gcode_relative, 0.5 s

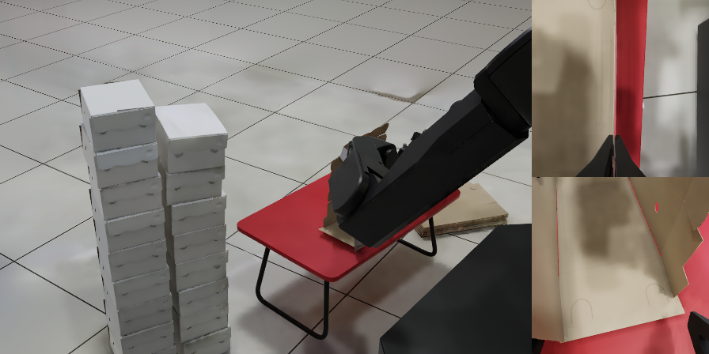R 418 -237 37, 21 78 -59, 96 -27 0, 99. L 379 -80 66, -3 -34 -94, -100 5 2, 1. Camera -272 1057 871, 58 -65 -49, -75 -66 -1

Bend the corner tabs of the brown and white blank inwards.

T1 G91 G1 X26.8 Y24.0 Z0.2 A0.6 B-0.6 C4.9 S94.5
T2 G91 G1 X0.3 Y-0.1 Z0.2 A0.0 B0.0 C0.0 S0.0
